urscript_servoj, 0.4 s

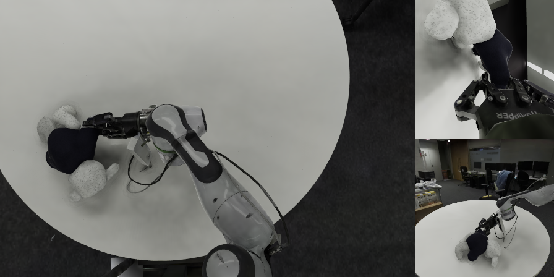R joints -55 82 59 -98 18 128 -18, 618 176 93, 0 99 -17, 27 16 95, 50. Camera 419 -162 1243, 13 0 -99, -4 -100 0
servoj([-0.9665, 1.4303, 1.0306, -1.7081, 0.3151, 2.2329, -0.3224])
rq_move(110)

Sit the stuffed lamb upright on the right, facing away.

servoj([-1.0128, 1.1567, 1.0736, -1.8200, 0.2361, 2.2331, -0.2105])
rq_move(228)
